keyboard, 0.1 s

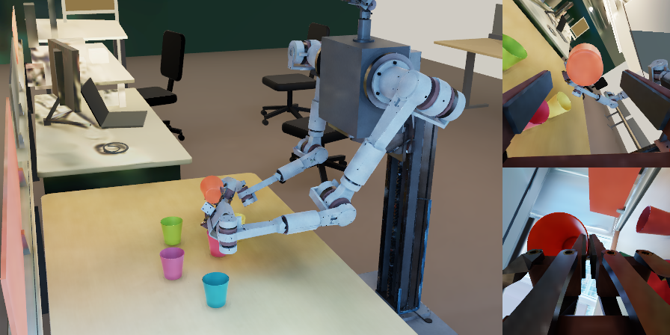R -136 764 1812, -30 -23 -93, -25 96 -16, 4. L -111 730 1708, -16 0 99, 56 -82 9, 78. Camera 954, 0 34 94, 100 0 0

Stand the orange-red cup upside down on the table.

R> x4 L> a4 w14 e1
